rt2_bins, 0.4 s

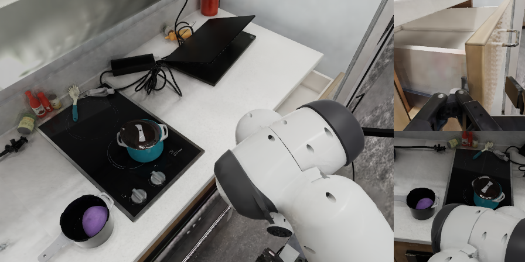R 356 -456 -99, 37 -90 -21, -93 -37 -8, 51. Camera 232 193 767, 39 -46 -80, -76 -65 0

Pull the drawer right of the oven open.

0 108 129 129 129 131 117 109
